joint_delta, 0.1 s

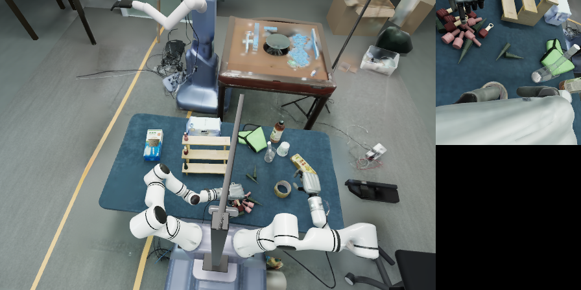R joints -2 -55 18 -108 -88 68 6, 341 -374 229, 37 55 -75, 91 -7 40, 25, tips -3 100 120, -12 126 142, -19 82 91, -37 86 78, -52 84 64. L joints -66 -104 -8 -92 53 38 65, 259 -90 54, -5 -13 -99, 57 -82 7, 37, tips -31 91 122, -29 121 155, -7 83 92, 3 93 75, 22 92 73. Camera -185 -1 1327, 54 4 -84, 10 -99 2

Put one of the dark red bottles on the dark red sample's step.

R500500500500500500500506t500500500i500500500 L506474503556545475460498i500500500
